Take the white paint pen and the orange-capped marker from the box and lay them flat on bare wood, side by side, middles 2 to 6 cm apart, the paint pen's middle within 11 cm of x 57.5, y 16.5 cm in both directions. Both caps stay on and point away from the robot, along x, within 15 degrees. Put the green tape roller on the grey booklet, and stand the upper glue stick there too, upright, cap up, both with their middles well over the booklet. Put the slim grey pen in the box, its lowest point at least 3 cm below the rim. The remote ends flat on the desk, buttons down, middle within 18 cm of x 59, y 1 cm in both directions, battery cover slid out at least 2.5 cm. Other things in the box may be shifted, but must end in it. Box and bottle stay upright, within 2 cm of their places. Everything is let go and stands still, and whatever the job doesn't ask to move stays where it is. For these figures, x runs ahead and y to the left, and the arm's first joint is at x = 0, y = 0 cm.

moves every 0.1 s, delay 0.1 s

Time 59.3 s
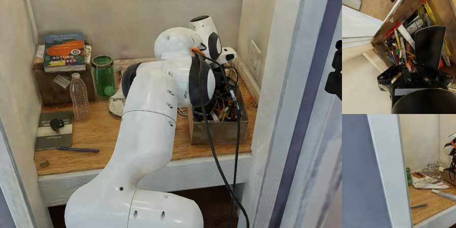C539 R549721542530595491419530550019e497626437

R500507492
R500507492
R500500492498494501500
R500492493498489501500
R499492493499487501500
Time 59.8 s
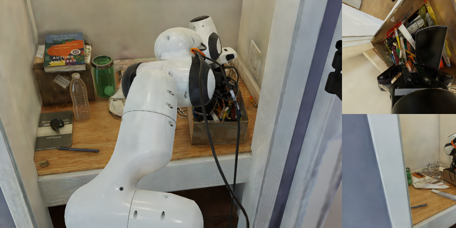C539 R550721543531595492416531545019e497625437

R498492492499487501500
R498495491499491501500
R498497490499495501500
R498498490499497501500
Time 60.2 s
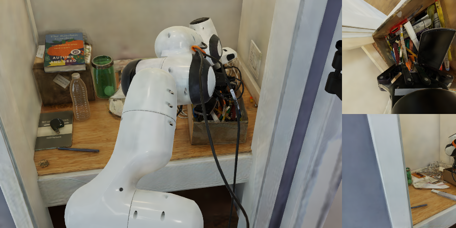C539 R550721543531595495412531537019e497624436

R498499491
R499501491
R499502491
R500503491
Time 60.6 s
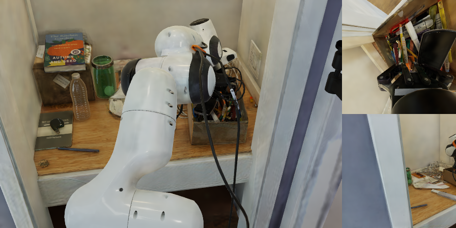C539 R550722543532595495412531536019e497623436

R500503491
R500503491
R500503491
R500503491
R500503491
R500503491
R500503491
R500503491
R500503491499501501481
R500503491499501501481
R500503490499501501483
R500503490499501501487
